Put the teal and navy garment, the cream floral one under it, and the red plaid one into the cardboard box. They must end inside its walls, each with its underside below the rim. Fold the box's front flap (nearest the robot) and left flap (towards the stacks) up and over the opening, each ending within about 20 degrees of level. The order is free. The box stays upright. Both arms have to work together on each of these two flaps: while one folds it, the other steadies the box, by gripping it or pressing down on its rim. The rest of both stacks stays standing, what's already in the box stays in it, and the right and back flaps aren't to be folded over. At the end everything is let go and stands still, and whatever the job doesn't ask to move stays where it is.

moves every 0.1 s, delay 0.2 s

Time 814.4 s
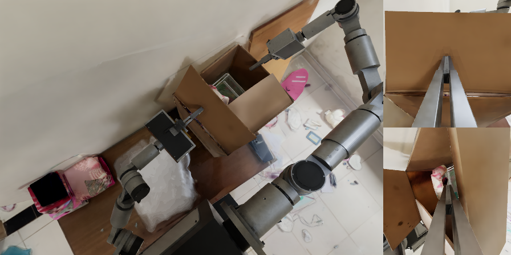C580 R558681338432569475564572527000e628627291 L509664294574515566566501425000e433687185

R502502500 L508525506496500505500
R502503500 L505519504
R502503501 L504513503
R502503501 L502506502
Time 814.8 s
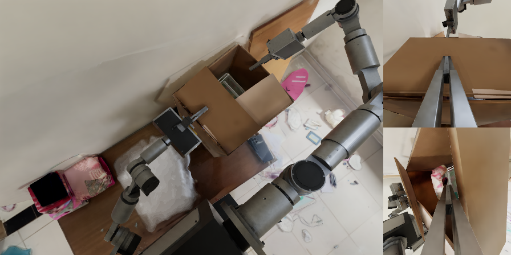C580 R558681338432569475564572527000e628627291 L513673297572524565567501425000e432684187

R502502500
R502502500
R502503501
R502503501
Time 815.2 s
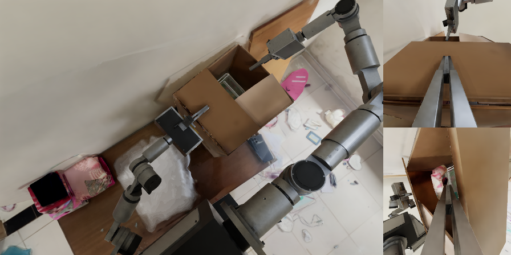C580 R558681338432569475564572527000e628627291 L514674298572523565567501426000e432684188

R502503500
R502503500
R501502501
R502495501 L500495499
R502488500 L500489499
R502475500 L498479498500500500514
R501463500 L495471497500500500505
R502469500500500499514 L488476490500500501507
R504478498500499498509 L481483484499500502507e479501501
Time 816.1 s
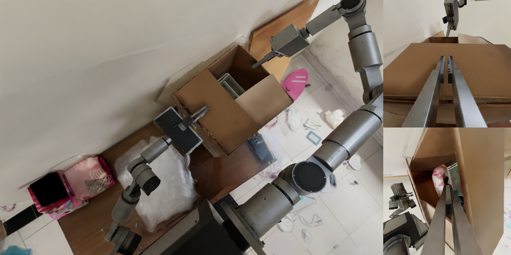C580 R560676338434571475567570525000e628627291 L514672297572525564566501425005e432683188

R507476496501498497519 L473485477498500502521e472503500
R510472495502498497514 L466484471498500503517
R511469494502498496526 L465483470498500503524
R511468495502498496519 L465484470498500503517
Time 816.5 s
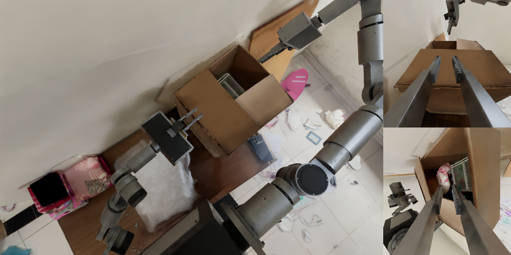C580 R562662337437573475568568527020e626625293 L504661289572527564566501425025e424683189

R510472495502498496522 L470487475498500503518
R509476496502499496513 L475489479498500502511
R505484498501499498510 L484491486499500501508
R503491499501500499505 L490495492
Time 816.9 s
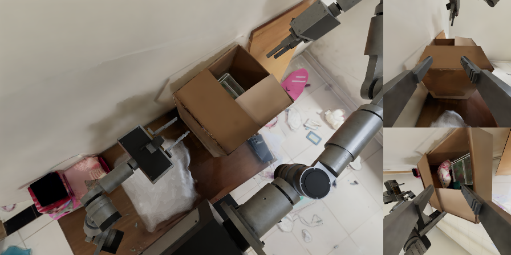C580 R567650334442578475572563530052e623623295 L490655277571532563566501425054e415683188

R501495499 L495498496
hold
hold
hold
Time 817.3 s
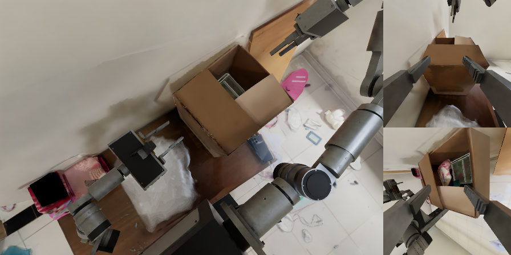C580 R568646334443579476572561531059e622622296 L486653274570533563566501425059e412683188

hold
hold
hold
hold
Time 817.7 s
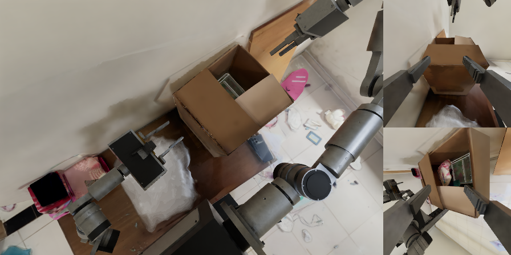C580 R568646334443579476573561531059e622622296 L486653274570533563566501425059e412683188

hold
hold
hold
hold
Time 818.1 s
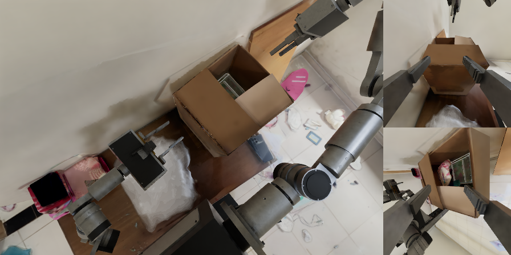C580 R568646334443579476573561531059e622622296 L486653274570533563566501425059e412683188

hold
hold
hold
hold
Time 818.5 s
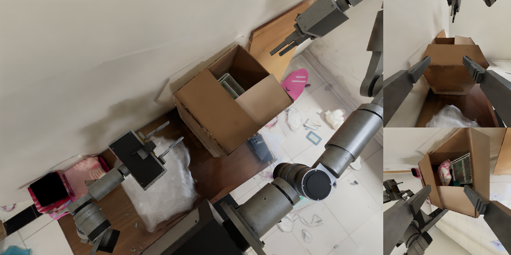C580 R568646334443579476573561531059e622622296 L486653274570533563566501425059e412683188

done
